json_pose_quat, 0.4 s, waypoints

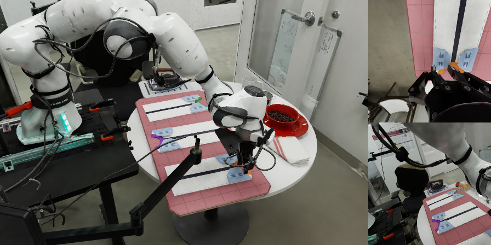R 560 -386 71, 1 0 -100, 21 98 0, 45. Camera -33 -1011 894, 38 71 -59, 88 -47 0
{"arm": {"position": [0.560, -0.386, 0.071], "rotation": [0.003, 0.104, 0.995, 0.000], "gripper": 0.045}}

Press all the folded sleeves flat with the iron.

{"arm": {"position": [0.560, -0.385, 0.080], "rotation": [0.002, 0.104, 0.995, 0.002], "gripper": 0.044}}
